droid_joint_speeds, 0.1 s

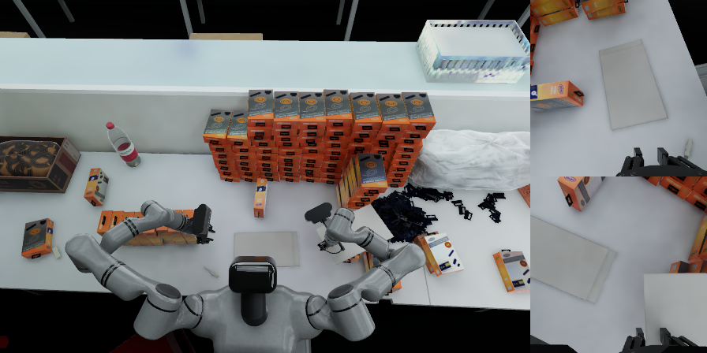R joints 35 75 -103 -121 -112 -110 213, 274 -259 212, 13 -4 -99, 41 -91 10, 26. L joints -38 -53 129 102 81 57 -120, 319 195 202, 13 -36 -92, -97 15 -20, 25. Camera -129 -41 1372, 52 2 -85, 1 -100 -2

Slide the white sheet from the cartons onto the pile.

[0.04, -0.16, -0.13, 0.00, 0.10, 0.17, 0.07, 0.61, 0.11, 0.07, -0.06, -0.09, -0.13, 0.02, 0.10, 0.61]
